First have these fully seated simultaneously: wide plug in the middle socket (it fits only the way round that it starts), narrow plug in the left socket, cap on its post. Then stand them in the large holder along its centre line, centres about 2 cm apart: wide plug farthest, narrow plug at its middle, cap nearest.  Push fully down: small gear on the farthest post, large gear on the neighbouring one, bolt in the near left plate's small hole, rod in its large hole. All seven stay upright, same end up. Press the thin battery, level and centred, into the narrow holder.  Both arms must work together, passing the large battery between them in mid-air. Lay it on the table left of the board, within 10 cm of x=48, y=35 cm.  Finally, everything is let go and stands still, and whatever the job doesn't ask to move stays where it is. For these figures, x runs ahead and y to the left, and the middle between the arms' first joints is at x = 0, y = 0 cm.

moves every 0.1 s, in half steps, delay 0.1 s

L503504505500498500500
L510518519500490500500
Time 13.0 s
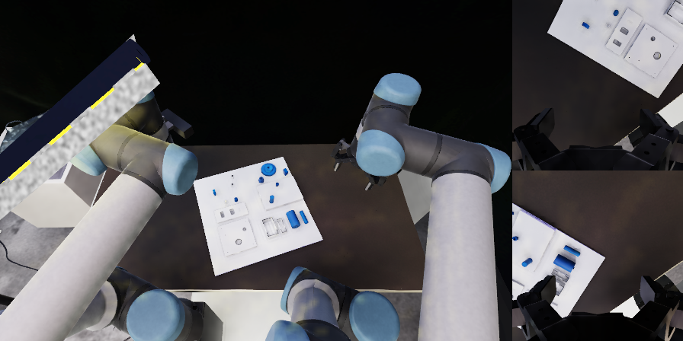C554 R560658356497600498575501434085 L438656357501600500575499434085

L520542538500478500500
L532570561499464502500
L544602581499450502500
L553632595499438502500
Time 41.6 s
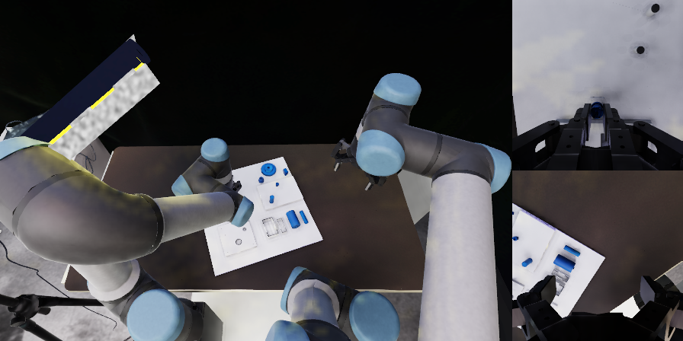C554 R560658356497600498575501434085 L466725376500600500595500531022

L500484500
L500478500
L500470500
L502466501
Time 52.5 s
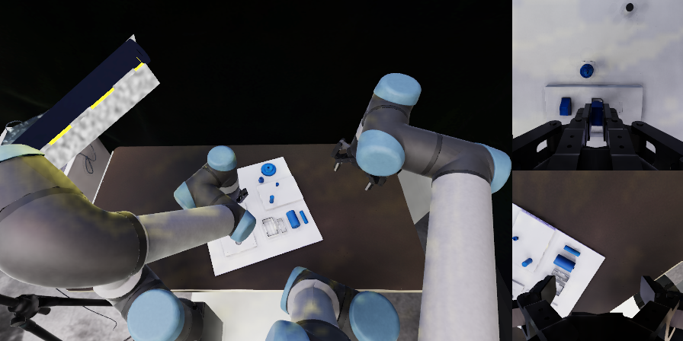C554 R560658356497600498575501434085 L472722367500600501595500532011

L501506498
L501506498
L500506497
L501506498
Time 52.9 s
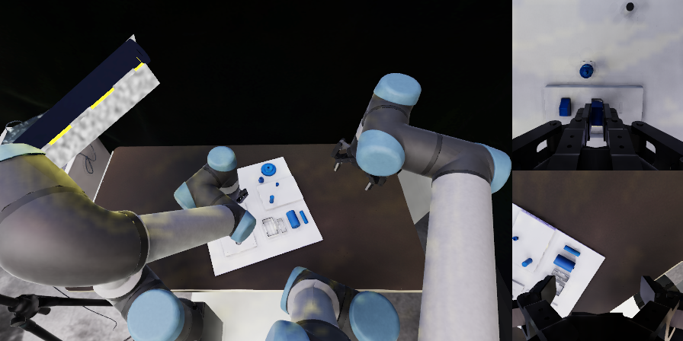C554 R560658356497600498575501434085 L472723367500600500595500531011

L500504500
L500504500
hold
hold
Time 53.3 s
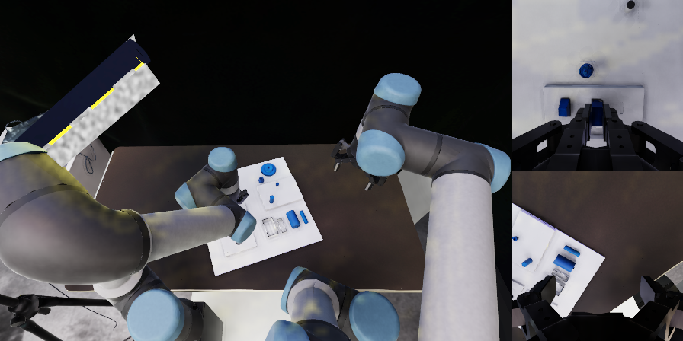C554 R560658356497600498575501434085 L472724367500600500595500531011

L500502500
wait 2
L500502500
hold
L500504500
L500504500
L500506500
L500506500
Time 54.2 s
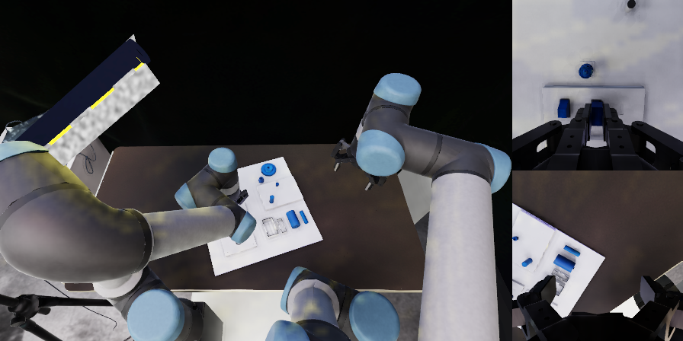C554 R560658356497600498575501434085 L472724367500600500595500531011

L500506500
L500506500
L500506500
L500506500
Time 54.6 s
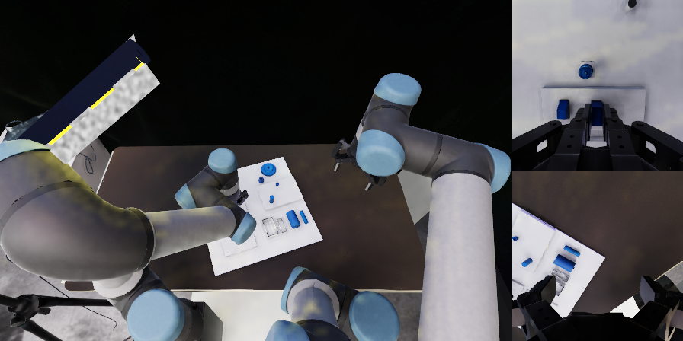C554 R560658356497600498575501434085 L472725367500600500595500531011

L500506500
L500504500
hold
hold
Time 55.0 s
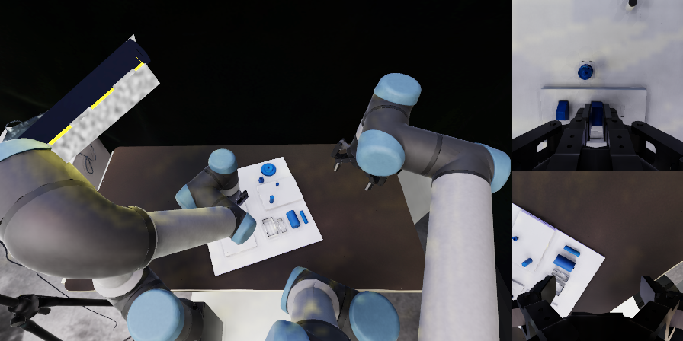C554 R560658356497600498575501434085 L472726367500600500595500531011

hold
L500502500500502500514
L500500500500502500507
L500500500500502500507
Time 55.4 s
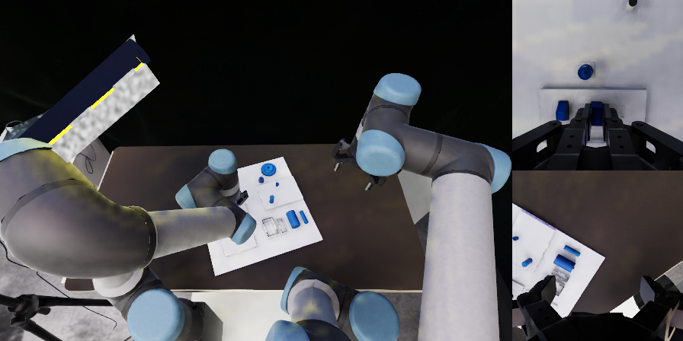C554 R560658356497600498575501434085 L472726367500600500595500531011

L500500500500500500507
L500492500500500500505
L500484500
L500476500
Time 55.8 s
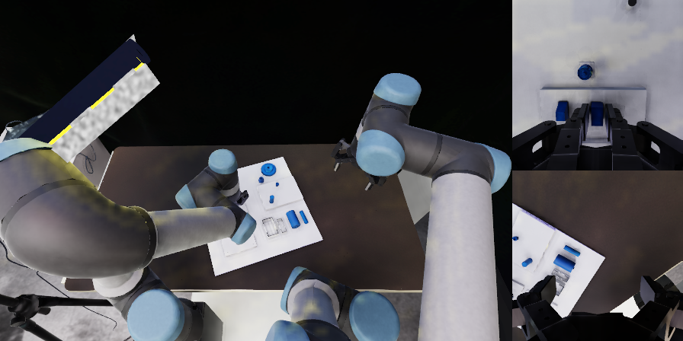C554 R560658356497600498575501434085 L472726367500600500595500531018

L500478500
L502472501
L502470501
L503466503
